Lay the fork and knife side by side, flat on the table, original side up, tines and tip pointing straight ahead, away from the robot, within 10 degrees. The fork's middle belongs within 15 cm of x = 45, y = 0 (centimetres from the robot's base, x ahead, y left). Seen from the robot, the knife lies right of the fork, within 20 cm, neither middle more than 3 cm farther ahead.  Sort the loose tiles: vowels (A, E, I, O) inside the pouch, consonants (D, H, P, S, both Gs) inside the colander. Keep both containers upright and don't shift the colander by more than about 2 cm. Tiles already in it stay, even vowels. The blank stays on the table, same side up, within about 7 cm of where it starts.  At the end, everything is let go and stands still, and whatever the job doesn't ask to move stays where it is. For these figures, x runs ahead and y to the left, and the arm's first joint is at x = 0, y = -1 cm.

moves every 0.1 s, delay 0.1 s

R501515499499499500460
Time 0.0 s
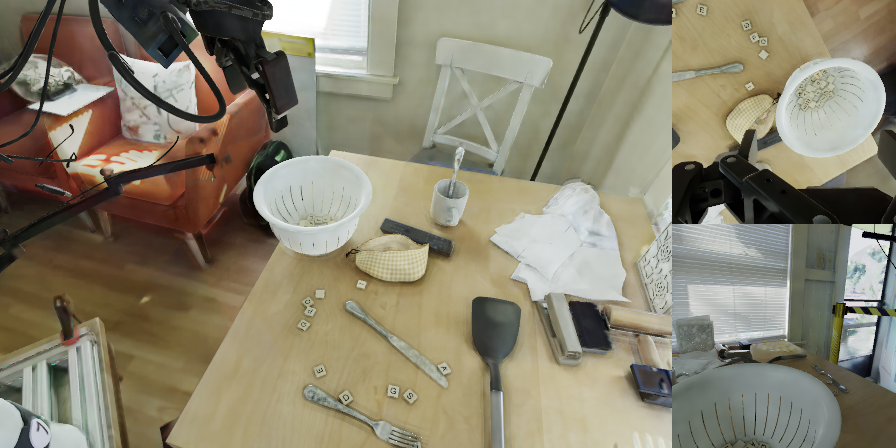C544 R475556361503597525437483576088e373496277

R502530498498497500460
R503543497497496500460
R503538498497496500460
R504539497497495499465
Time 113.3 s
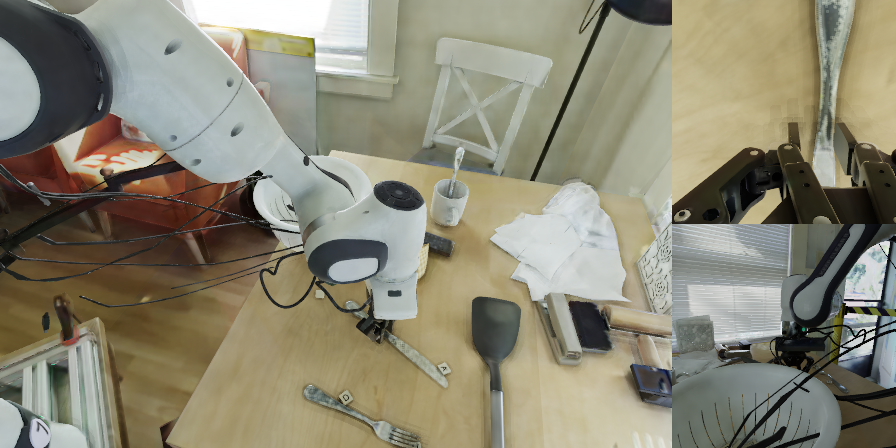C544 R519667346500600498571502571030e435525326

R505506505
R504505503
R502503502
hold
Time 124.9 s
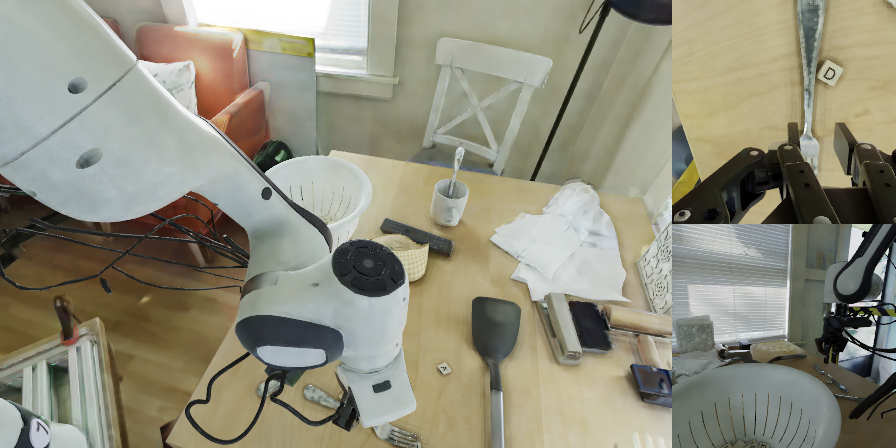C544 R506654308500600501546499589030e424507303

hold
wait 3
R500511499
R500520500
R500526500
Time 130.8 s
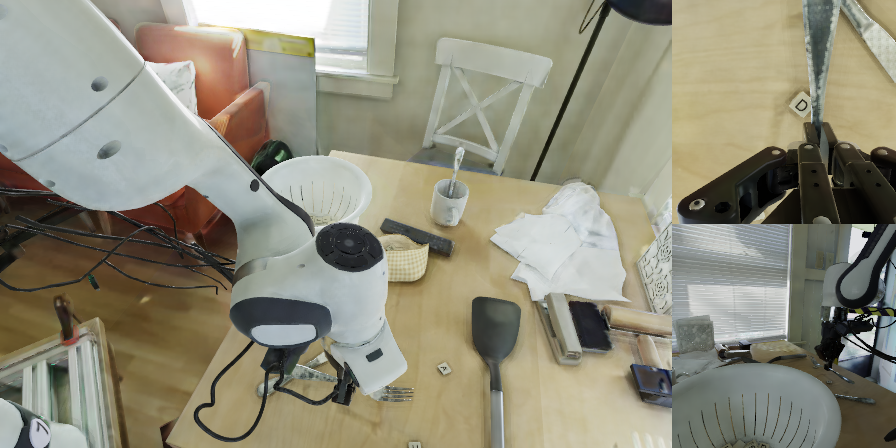C544 R501656319501600501523499597007e423507306

R468495536498471502493
R470498537498471501493
R472500536499471501493
R473503536499471500493
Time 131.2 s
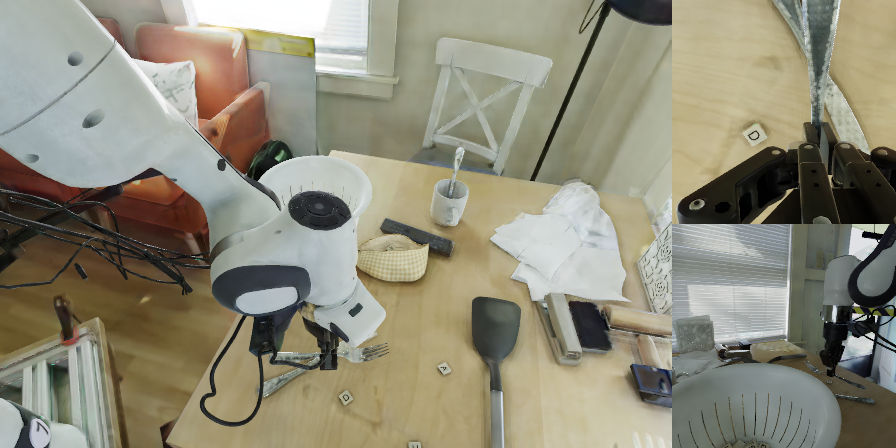C544 R491655333499600501491499600007e419505307

R475505536499471500493
R483504524498479499493
R487509521498481499493
R490513517498482499493
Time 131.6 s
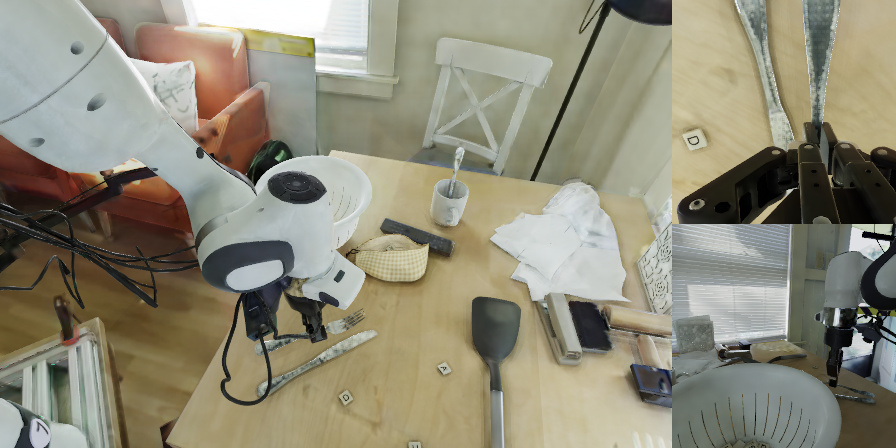C544 R485656342499600501469499595007e417504309

R492516515499483499493
R494521512498487500493
R497523508498490500493
R500524506498493500493
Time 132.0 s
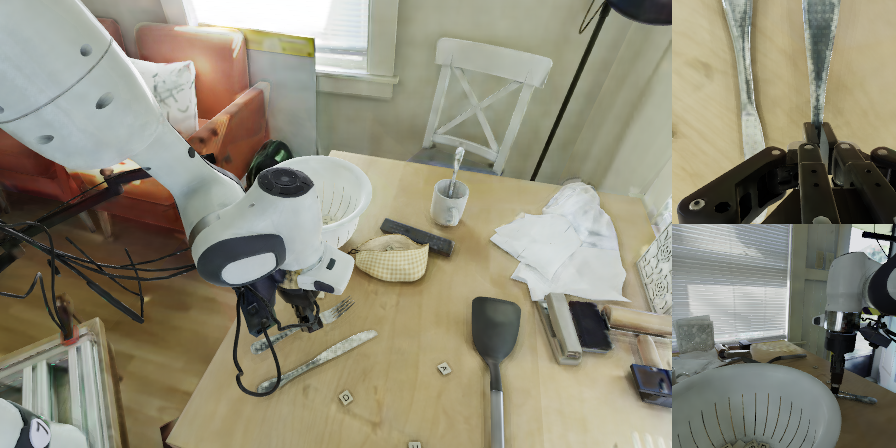C544 R481659347499600501455499589007e418505311

R503520504498495499493
R504518503499497500493
R505517503
R506517503
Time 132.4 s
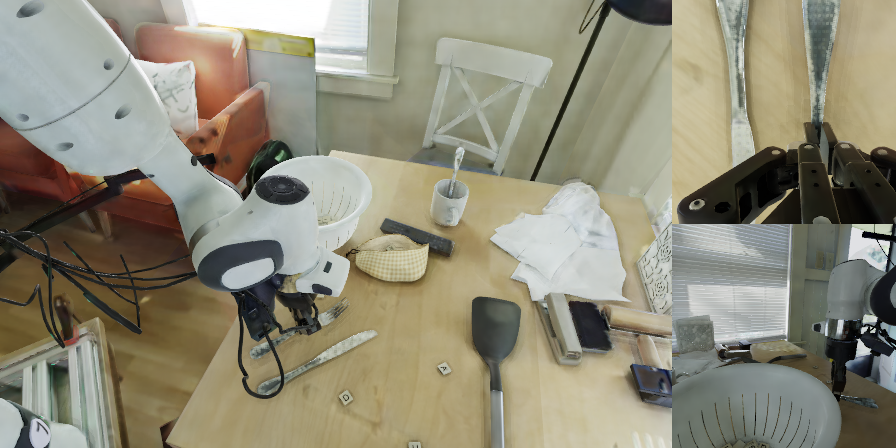C544 R480663347499600500452499588007e420507313

R506516504
R506516504
R506515504
R506513504
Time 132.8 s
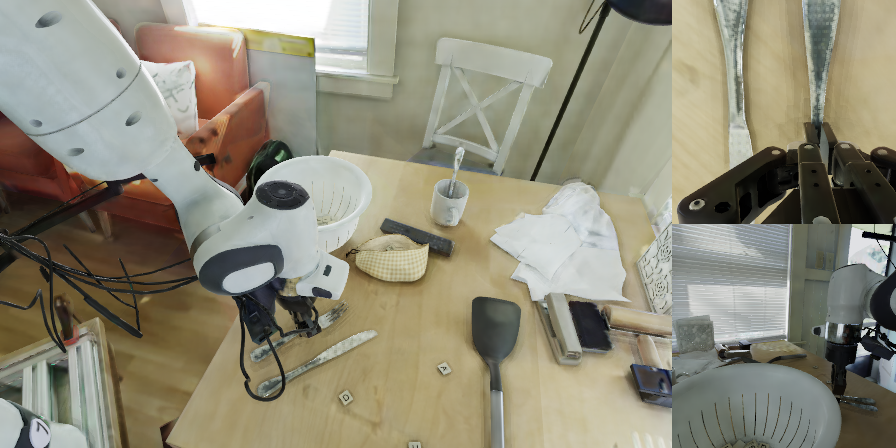C544 R480665347499600500451499587007e421508314

R506511504
R507510504
R506509504
R506508503
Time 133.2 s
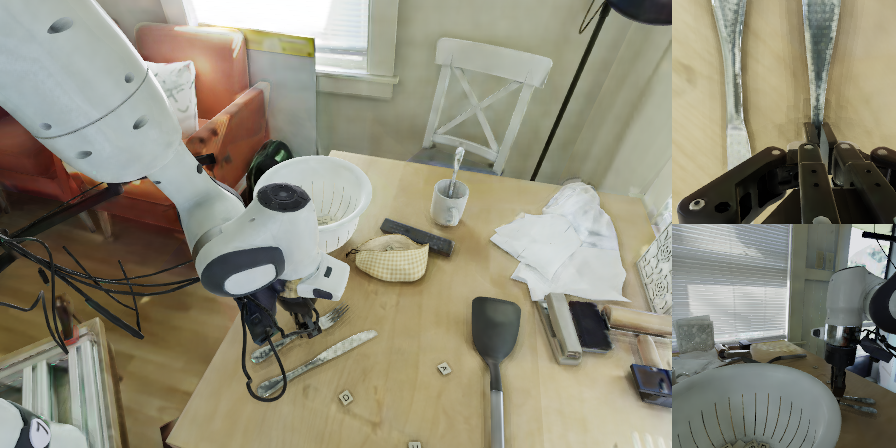C544 R480666348499600500451500587007e422509315

R504506502
R502504501499500500523
R500501501500500500523
R499499500500500499521
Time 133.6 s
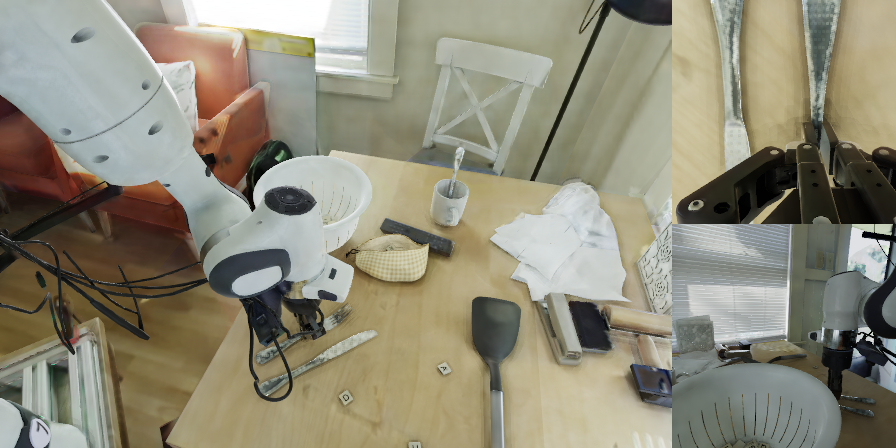C544 R482668348499600500451500587014e424511316

R499498500500500499512
R498498499
R497499499
R497499499
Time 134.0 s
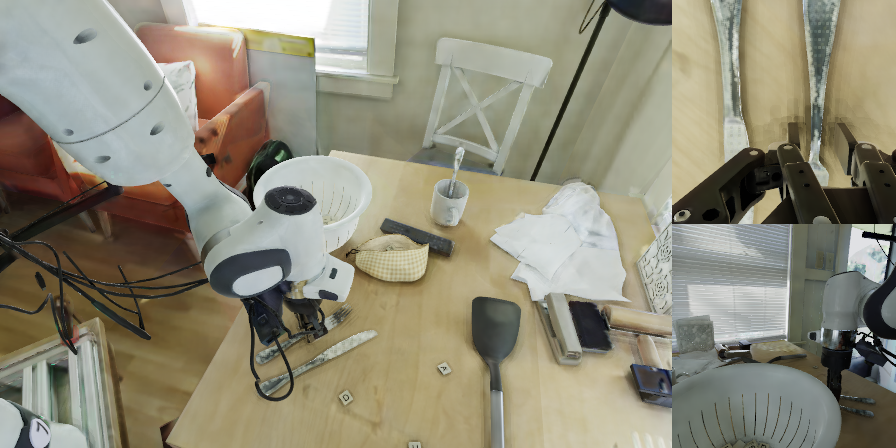C544 R482668349499600500451500587031e424511316

R497499499
R498499498
R498498498
R499498498
R500498498
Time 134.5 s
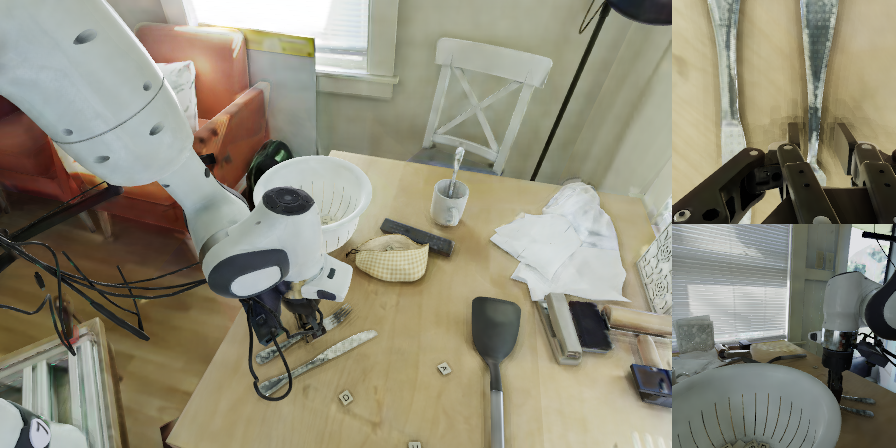C544 R481669349499600500451500587031e424511316

R501497499
R501497499
R500497499
R499498500
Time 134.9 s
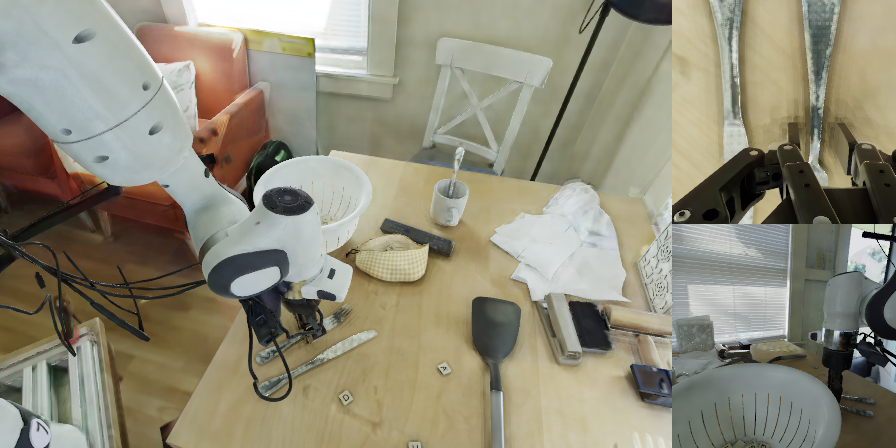C544 R482668348500600500451500587030e424511316

hold
hold
hold
hold
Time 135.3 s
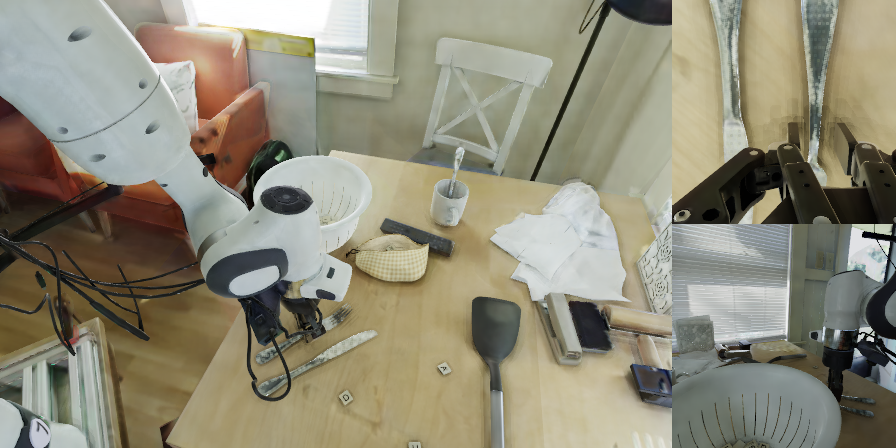C544 R481668348500600500451500587030e423510316

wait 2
R501495499
R501489498
R506479490499499501500
R510471481499498501500
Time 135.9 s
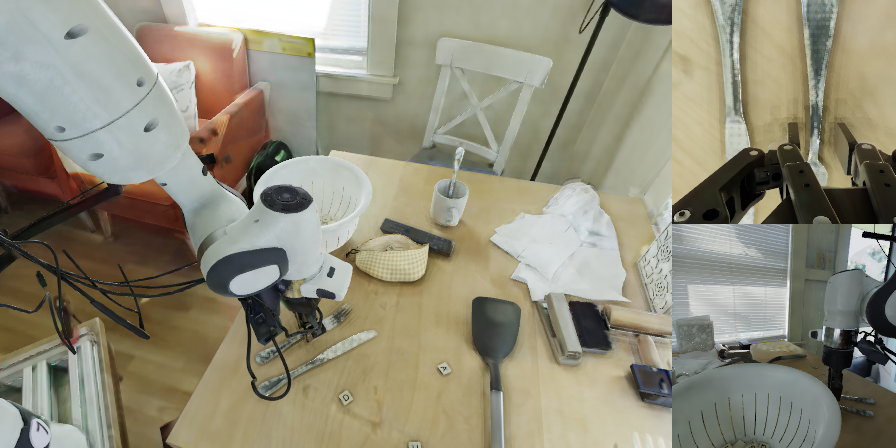C544 R482666348500600500451500587030e422509315

R516472471500496501500
R520476463500494501500
R522482458500492501500
R517489465500492501500
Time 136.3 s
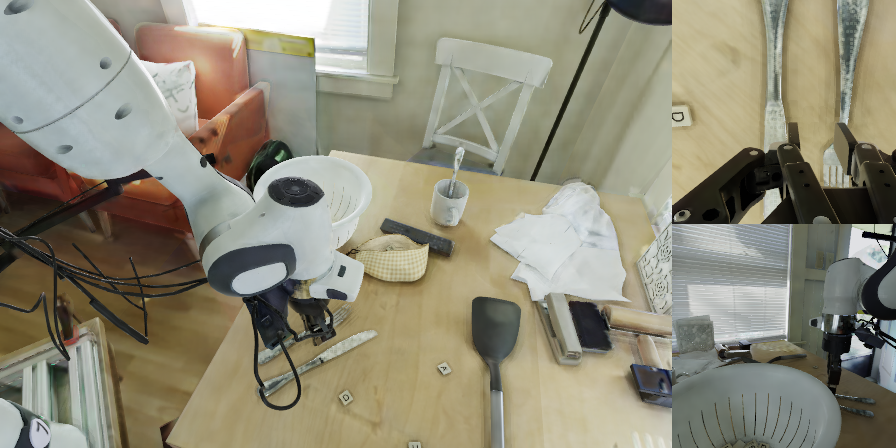C544 R488659339500600499450501586030e420506310

R518494465500492501500
R518498467500491501500
R519500467500491501500
R519500469500492502500
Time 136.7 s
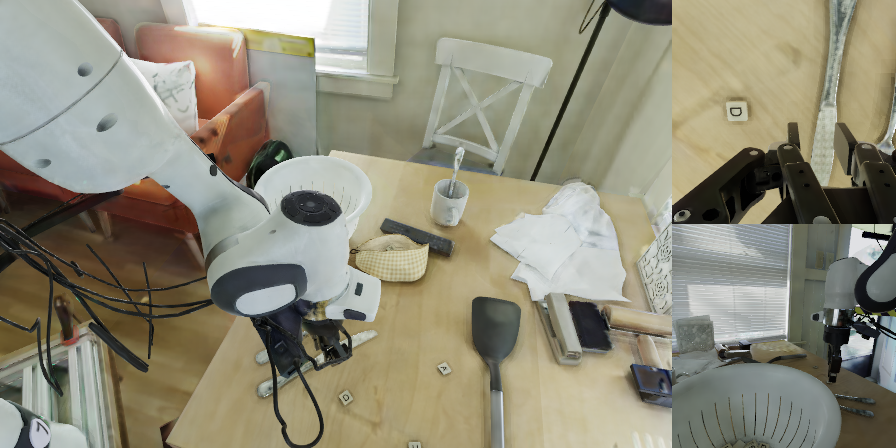C544 R492657330501600499446501584030e420505306

R516500477500493502500
R515501483500493501500
R513502487500494501500
R512503488500494501500
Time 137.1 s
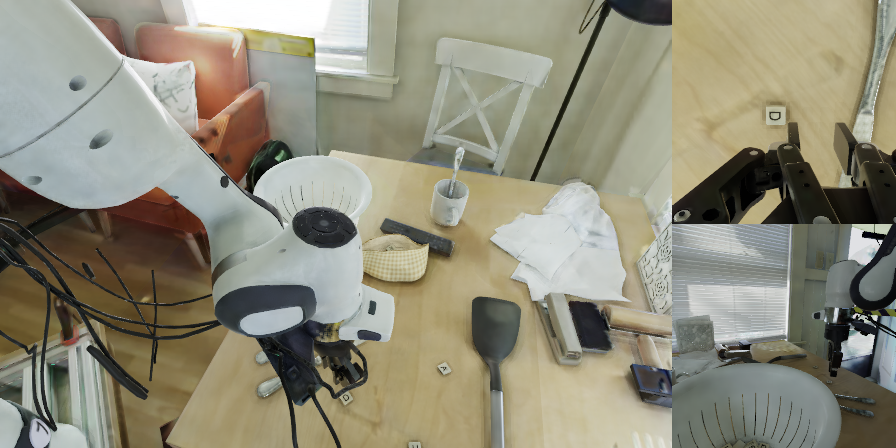C544 R495657323500600499443501582030e422505303

R512504489500495501500
R512504489500495501500
R512505489500495501500
R512505490500495501500
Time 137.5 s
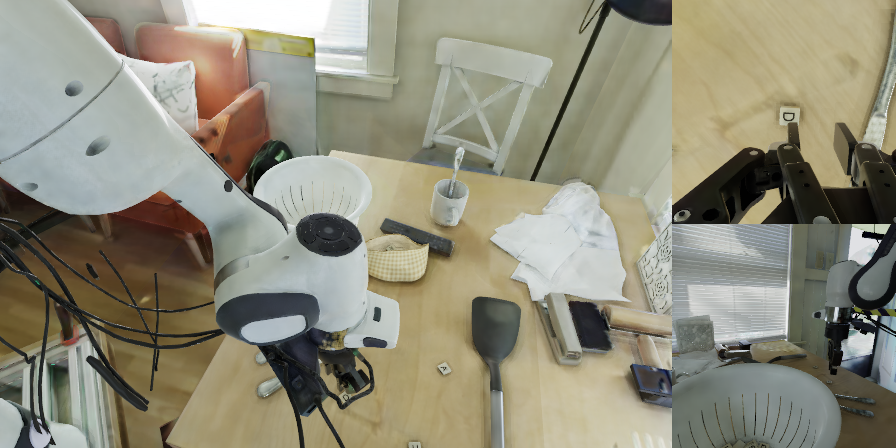C544 R497657320501600499441501581030e422505302

R513506490500495502500
R511506493500496502500
R510507495500496502500
R508507497500497501500
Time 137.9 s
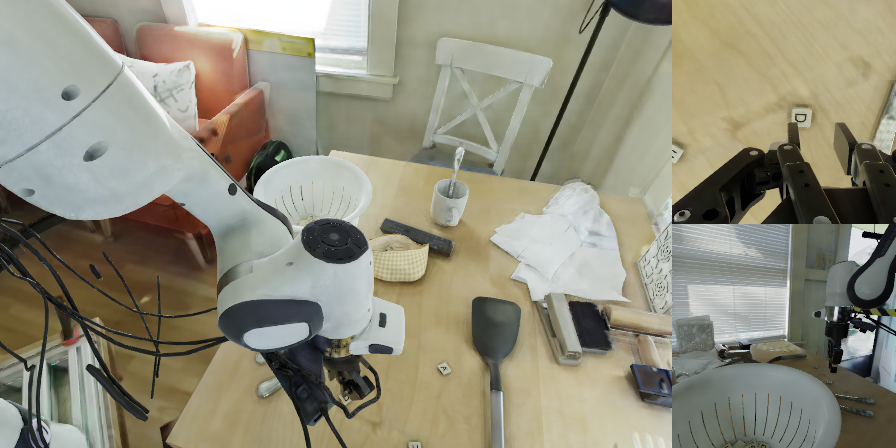C544 R498656317500600499440501580030e423505301

R507507499500497501500
R507507499500497501500
R507507499500497501500
R507506499
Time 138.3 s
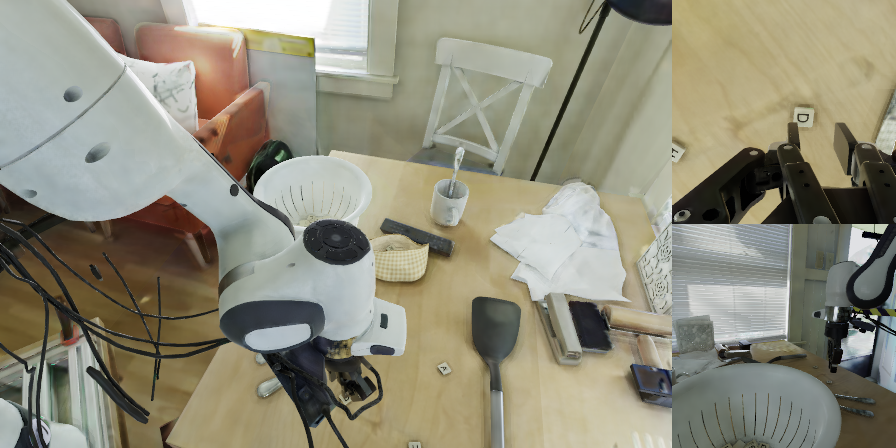C544 R499657317500600499439501579030e423506301

R505505500
R503503501
R501501503
R499499503
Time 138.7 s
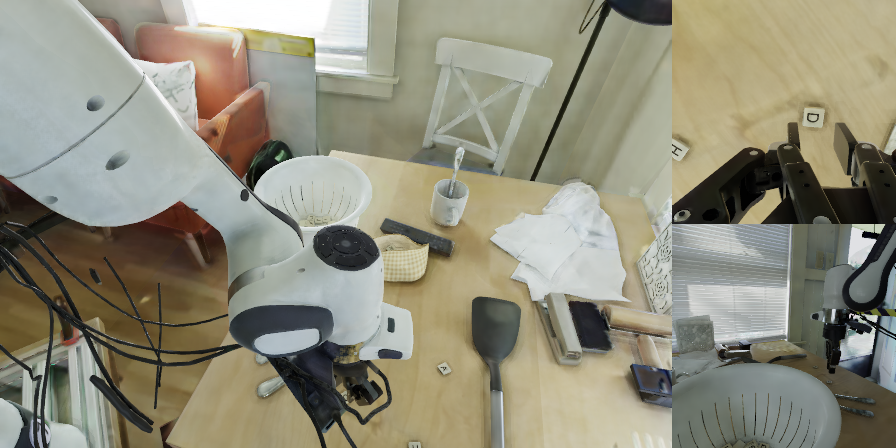C544 R501658316500600498438501578030e425507302

R498498503
R498498502
R498498500
R499498500
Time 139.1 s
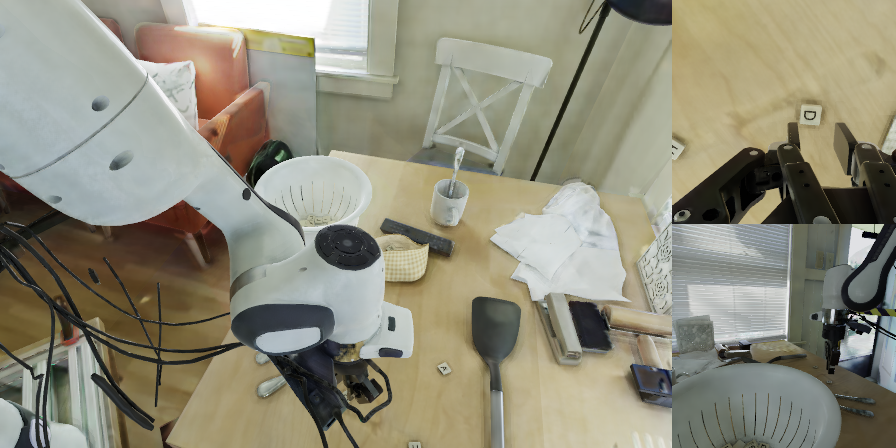C544 R501659317499600499438501578030e426507302

R499498499
R499498500
R499498500
R498498500
R498507500501503500500
R499514500501505500500
R499519499500507500500
R500523499499507500500
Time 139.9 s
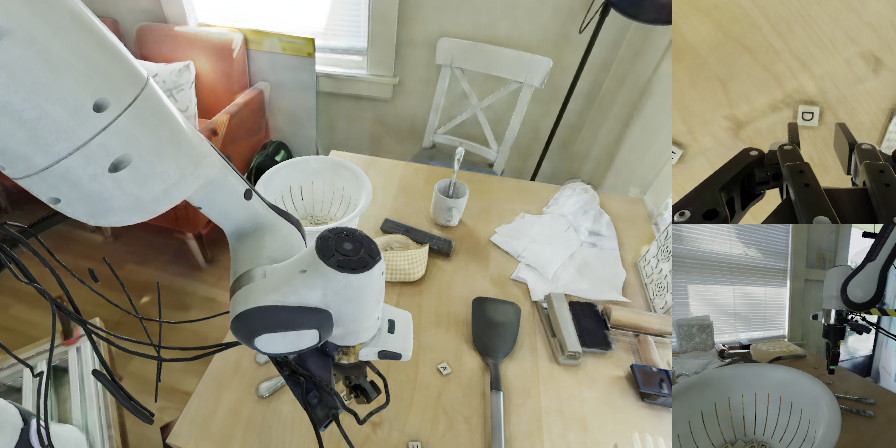C544 R500660317498600500441499580030e426508302

R502522499499506499500
R504520500499505498500
R506518501499504498500
R507517501499503498500
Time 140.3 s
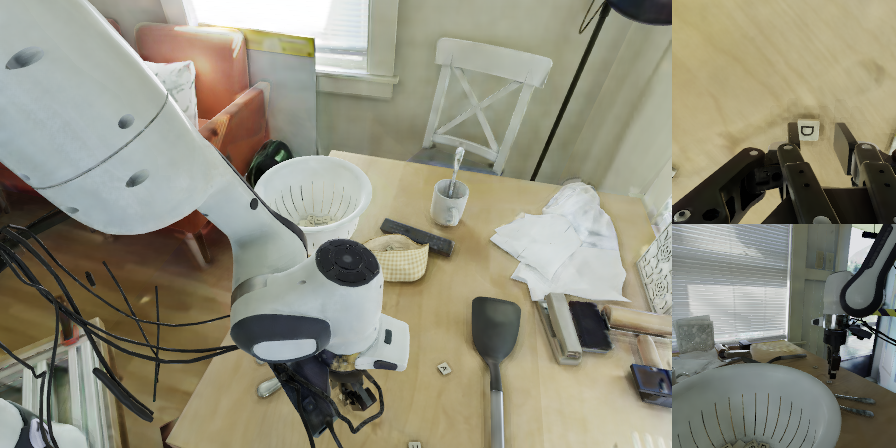C544 R498664317497600500442498582030e429509303

R507517501499503498500
R507517501499503498500
R507516501499503498500
R507513501500503497500
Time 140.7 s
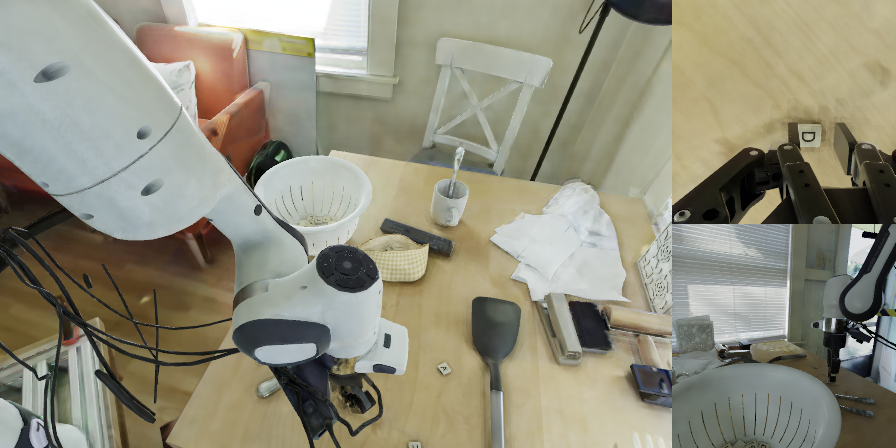C544 R498666317497600500443498582030e430511304

R507511501500503497500
R507509501499502498500
R506507500
R506507500
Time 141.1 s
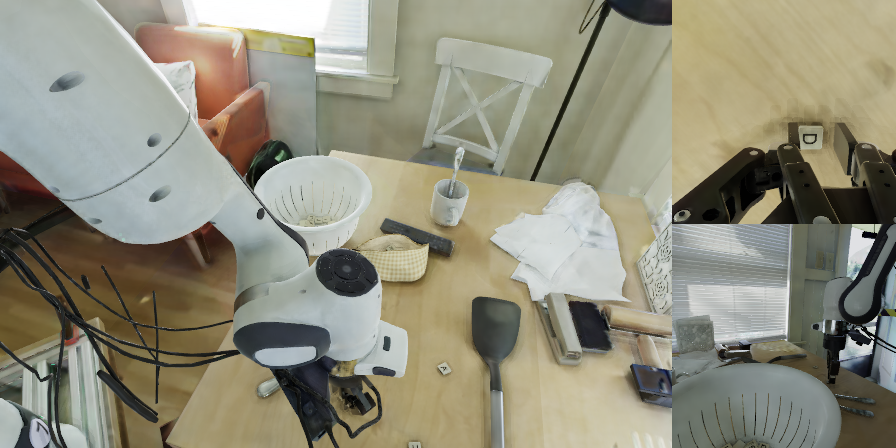C544 R499667317498600500443499582030e431511304

R506507500
R505507500
R504505500
R502503501
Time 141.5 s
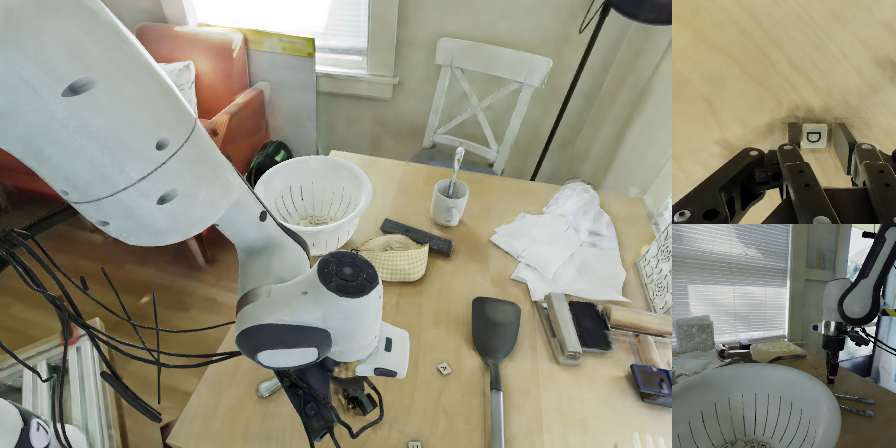C544 R500669317498600500444499583030e432512305

hold
hold
hold
R500498498
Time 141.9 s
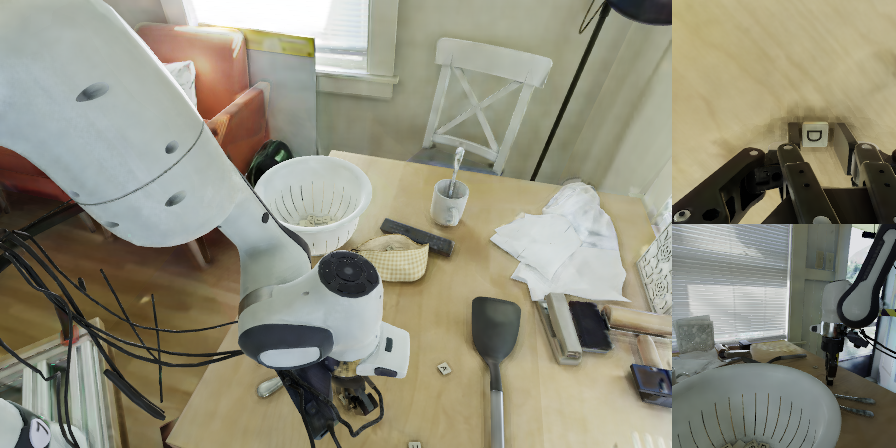C544 R500669317499600499445500583030e433513305

R500498498
R500498497
R500498498
R500498498
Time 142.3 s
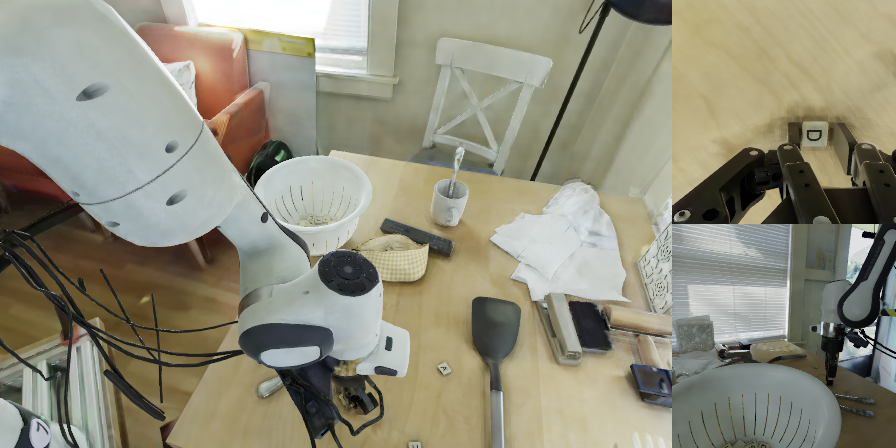C544 R500669317499600499444500583030e433513306

R499498499
hold
hold
hold
R499499500501500500470
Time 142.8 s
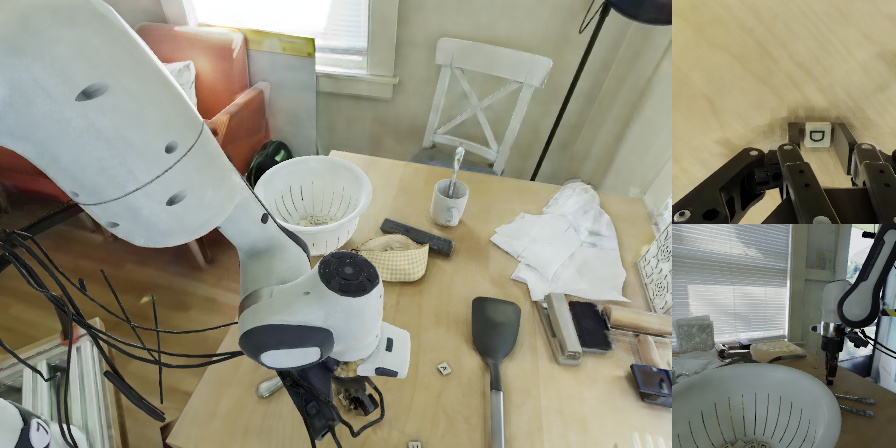C544 R501669317499600499445500583030e433513306

R499499500501500500470
R499499500501500500474
R499499500501500500483
R499499500501500500484
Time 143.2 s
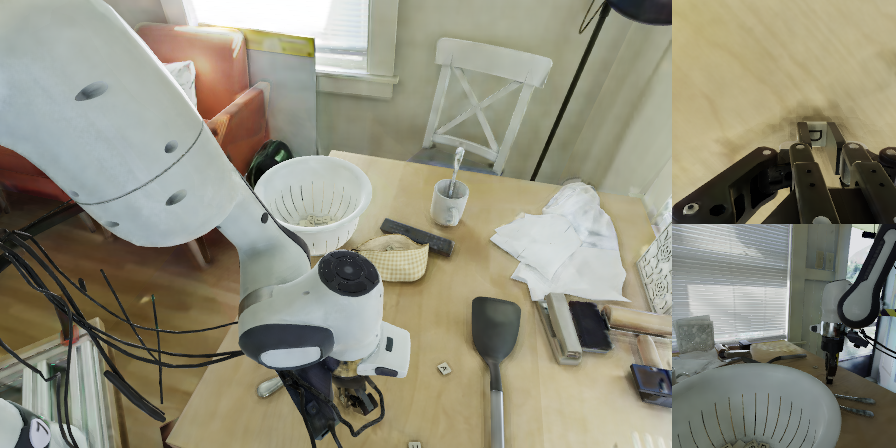C544 R501669317499600499445500583017e433513305

R498499500501500500483
hold
hold
hold
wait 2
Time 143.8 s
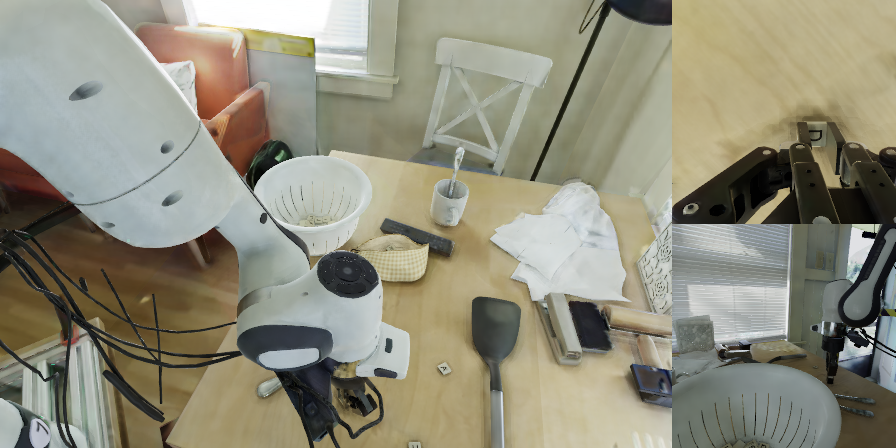C544 R500669316499600499445500583017e433513305

hold
hold
hold
hold
